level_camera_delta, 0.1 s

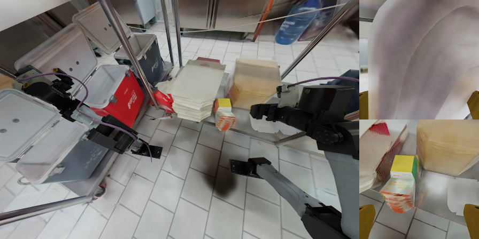R 343 400 254, 1 65 76, 100 0 -2, 92. L -635 248 380, -66 -30 69, 72 0 69, 93. Camera 716, -8 88 47, 100 10 0

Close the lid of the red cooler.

R500500500500500500501 L526505470493479491499
